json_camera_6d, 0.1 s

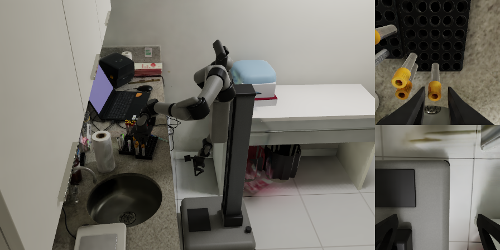R 56 316 2460, -30 80 52, -7 -56 82, 89. L -232 95 1852, 0 82 58, 99 7 -11, 25. Base. Camera 1224, 0 -83 -56
{"right": {"position": [0.056, 0.316, 2.460], "rotation": [-0.951, -0.213, -0.226, -0.069, -0.564, 0.823], "gripper": 0.089}, "left": {"position": [-0.232, 0.095, 1.852], "rotation": [0.132, -0.571, 0.811, 0.991, 0.072, -0.110], "gripper": 0.025}, "base": [0.000, 0.000, 0.000]}

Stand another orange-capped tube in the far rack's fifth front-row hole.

{"right": {"position": [0.056, 0.316, 2.460], "rotation": [-0.951, -0.213, -0.225, -0.069, -0.564, 0.823], "gripper": 0.089}, "left": {"position": [-0.232, 0.100, 1.856], "rotation": [0.131, -0.570, 0.811, 0.991, 0.071, -0.110], "gripper": 0.026}, "base": [0.000, 0.000, 0.000]}
